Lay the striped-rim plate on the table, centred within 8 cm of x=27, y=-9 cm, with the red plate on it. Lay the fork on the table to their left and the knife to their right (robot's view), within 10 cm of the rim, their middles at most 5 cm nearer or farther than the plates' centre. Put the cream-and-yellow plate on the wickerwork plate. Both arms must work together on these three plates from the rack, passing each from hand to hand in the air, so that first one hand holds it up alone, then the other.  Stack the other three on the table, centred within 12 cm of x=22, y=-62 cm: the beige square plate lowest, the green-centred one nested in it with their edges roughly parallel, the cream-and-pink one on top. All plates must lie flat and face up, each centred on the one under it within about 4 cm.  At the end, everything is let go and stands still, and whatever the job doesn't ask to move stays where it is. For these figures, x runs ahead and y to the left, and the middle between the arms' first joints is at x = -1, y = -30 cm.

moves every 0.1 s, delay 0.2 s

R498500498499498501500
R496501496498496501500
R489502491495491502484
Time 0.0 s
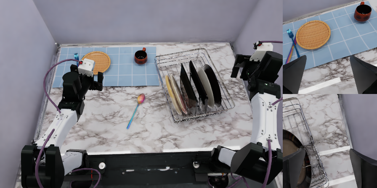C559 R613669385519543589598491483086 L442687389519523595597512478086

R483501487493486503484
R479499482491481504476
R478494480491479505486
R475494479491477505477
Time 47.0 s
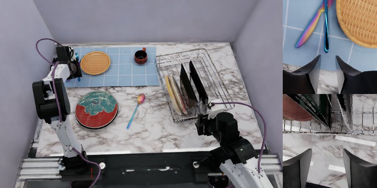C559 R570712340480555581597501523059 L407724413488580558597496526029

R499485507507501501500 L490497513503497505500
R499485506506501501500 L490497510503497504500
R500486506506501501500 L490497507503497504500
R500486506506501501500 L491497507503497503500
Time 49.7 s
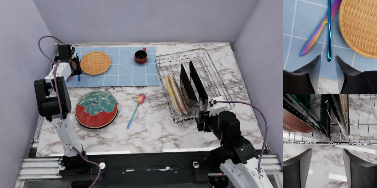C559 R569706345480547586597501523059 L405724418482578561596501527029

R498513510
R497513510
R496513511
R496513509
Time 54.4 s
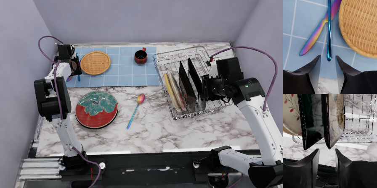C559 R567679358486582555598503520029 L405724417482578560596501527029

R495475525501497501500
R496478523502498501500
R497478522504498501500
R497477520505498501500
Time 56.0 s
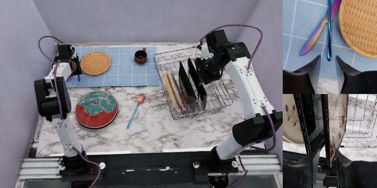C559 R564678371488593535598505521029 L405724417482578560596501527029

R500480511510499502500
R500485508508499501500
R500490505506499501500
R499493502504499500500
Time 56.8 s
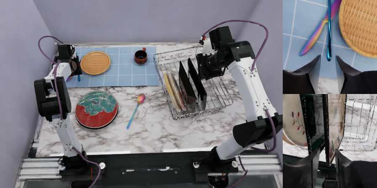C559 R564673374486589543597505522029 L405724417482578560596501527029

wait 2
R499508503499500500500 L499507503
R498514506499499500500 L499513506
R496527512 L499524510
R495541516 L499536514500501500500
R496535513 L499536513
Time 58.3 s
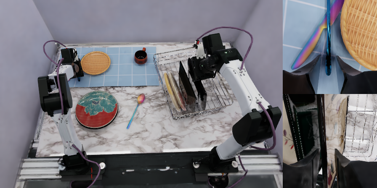C559 R562686382485587546597505523027 L405734421482577561596501527029

R500516499496499499500 L499516503
R500516499495499498500 L499516503
R500515498495499498491 L500515502498501500492
R500511499496499499491 L500511501498501500492
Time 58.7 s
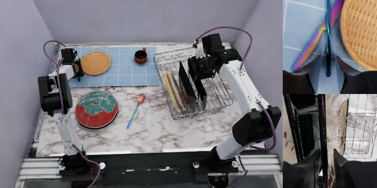C559 R562687383485587547597505523023 L404734422482577562596501527029

R500506498498499500493 L501511498497501500494
R502502498 L501511495496501500500
L501511494496501499500
R501498500 L500511493496500499500
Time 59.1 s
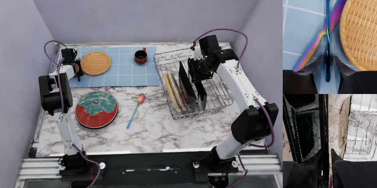C559 R561690383485589543597505525014 L404735424482575563596501526022

R501498500501501500487 L501511493496500499488
R501498500501501500487 L502511493496501499488
R501498500500501500490 L502511493495501499491
R500498500500501501490 L501511491495500500500
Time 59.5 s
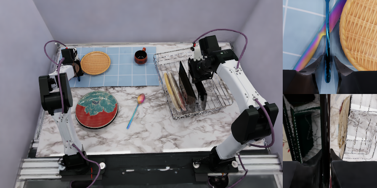C559 R561691383485589543597504525011 L404735425482575564597501526015

R500498500500501501490 L502511491495500500500
L502511491495500500500
L501511491495500500489
L500511491495500499489
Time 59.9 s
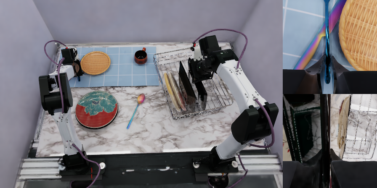C559 R561691383485589543597504525010 L404735425482575564597501526011

L500511490495500499492
L501511490495500499492
L502511490495500500492
R500495500 L501511490495500500492
R501492500500501503490 L501511490495500500492
R502483499500501507490 L500509490495500500492
R503474497501500510490 L501508490495500500492
R504463492505498514490 L501499488495500500492
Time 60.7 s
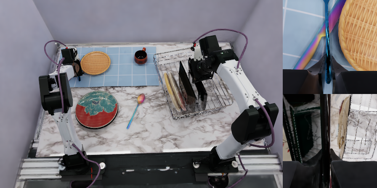C559 R561690383484589543597505525010 L404735425483574564597500526008

R503453490511496516490 L502490486495500500492
R502443485516495516490 L503474481495500500492
R501434478521493516490 L505458475495500500492
R501431475524492513490 L505453475496500500492
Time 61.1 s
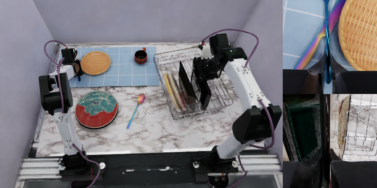C559 R565687381476588541597517519010 L404735425483575564597500526008

R504434476525492510490 L504449480
R501452487521492506490 L502453491503500501492
R505459495519492503490 L500458499505500501492
R505462501517492502490 L500462504507500502492
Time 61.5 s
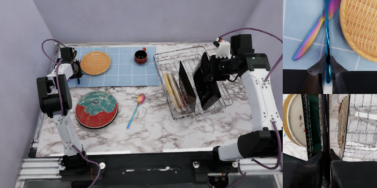C559 R569671373466578553594526522010 L406731417484581556597501526008

R506460503517492502490 L499462507509500502492
R503460503517492501490 L498460510510500502492
R500459504516491501490 L499460510510500502492
R497460506515491501490 L499462509510500502492
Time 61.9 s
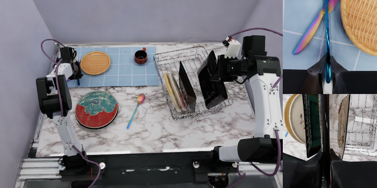C559 R573667371465575557594527522010 L406731415484583554597502526008

R496460507515491502490 L499467509508500502492
R497464510514491501490 L499478507506500501492
R496469511513491501490 L500490506503500501492
R495471511513491501490 L500501502
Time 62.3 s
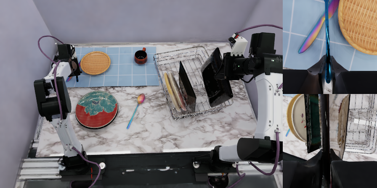C559 R575662369465573559594526523010 L406724416483580558597501526008

R495471511513492501490 L500503501
R495469511514492501490 L500503501
R495469512514492501490 L500503501
R494471512514492501490 L500503501
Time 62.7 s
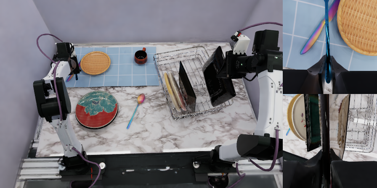C559 R577660370465574558594526523010 L406721417483578561597501526008

R493474511514492501490 L500503501
R491476511514492501490 L500503501
R491476511514492502490 L500503501
R491476511514492501490 L500503501
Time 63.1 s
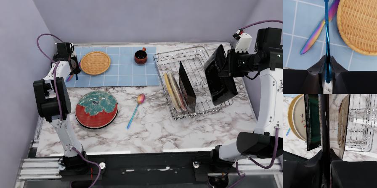C559 R578658370465574558594526523010 L406721417483578561597501526008

R491476511514492501490 L500503501
R492478511513493501490 L500503500
R493482511512494501490 L500504500
R495487509509496501490 L500503500
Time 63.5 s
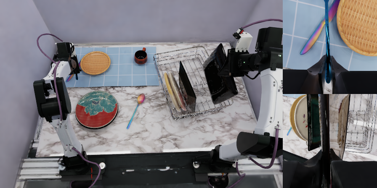C559 R577656370463571559593526527010 L406720418483577561597501526008

R498492506506498500490 L500503500
R499495503504499500490 L500503500
R500497500 L500503500
R500498499
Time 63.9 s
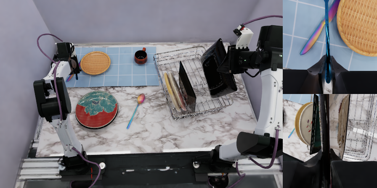C559 R576653373459566563591525533010 L406721418483578561597501526008

R500499498
R500499497
R500499498
R500500498
hold
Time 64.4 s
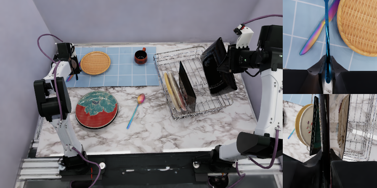C559 R576652373459565564591524534010 L406721418483578560597501526008

hold
R501502500
R501502500
R504503497498501498490 L499498493
R507505494498502497490 L497497486500502500492
R512507488498503494490 L495495471499503499492
R518510482497505491490 L493493456499504499492
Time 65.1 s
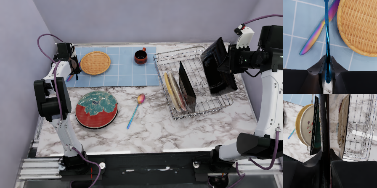C559 R576652373459565564591524534010 L406721418483578560597501526008

R522513479496506489490 L493487450500504499492
R525518477494507487490 L490480451502504499492
R526522478493507487490 L492481453503505499492
R528524478492507486490 L494487451502506499492
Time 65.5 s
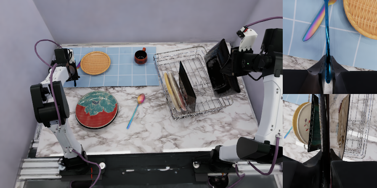C559 R578651370462565567592520533010 L405723408484580558597502523008

R523521484493506489490 L498494462500505498492
R523520484493506489490 L499496462500505498492
R523521484494505489490 L499497460500506498492
R526523482493506487490 L500500447499506497492
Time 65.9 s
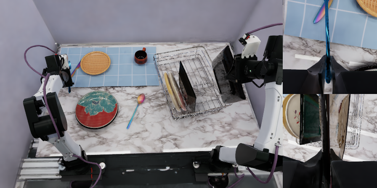C559 R583654364472569567595511528010 L401717395485578560598502521008

R524521484493506489490 L499498456499505498492
R525521484493506488490 L501497457500505498492
R526523483493506488490 L504502454499506497492
R528527480492507486490 L504507444497507497492
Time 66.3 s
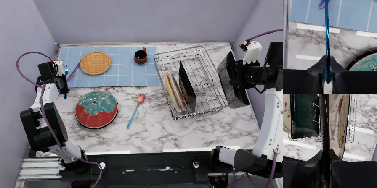C559 R587657360478571567597505526010 L399716385487578561598502519008

R525522485493506488490 L504506455497505497492
R525521486493506488490 L506508457498506497492
R527523487493506488490 L508513455498507496492
R530528483492507486490 L508518445498507496492
